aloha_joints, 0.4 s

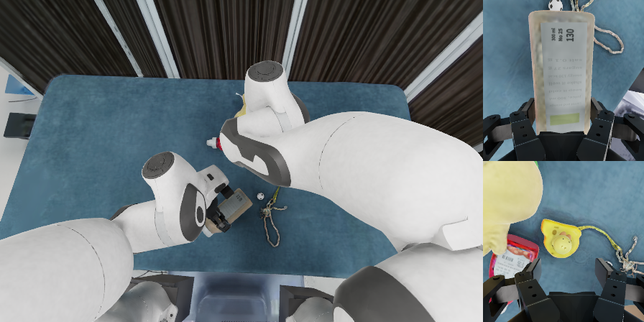R joints 10 11 12 -130 -5 135 43, 473 -61 128, -8 -6 -100, -88 -47 10, 64. L joints -13 -11 -20 -166 -49 149 13, 266 53 88, -14 -30 -94, -70 -65 31, 61. Camera 154 -30 863, 36 4 -93, 8 -100 -1
[-0.219, -0.184, -0.343, -2.902, -0.856, 2.603, 0.227, 0.72, 0.174, 0.184, 0.217, -2.271, -0.091, 2.354, 0.746, 0.76]

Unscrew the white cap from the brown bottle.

[-0.108, -0.184, -0.153, -2.859, -1.104, 2.331, 0.070, 0.25, 0.199, 0.113, 0.229, -2.314, -0.057, 2.339, 0.890, 0.76]
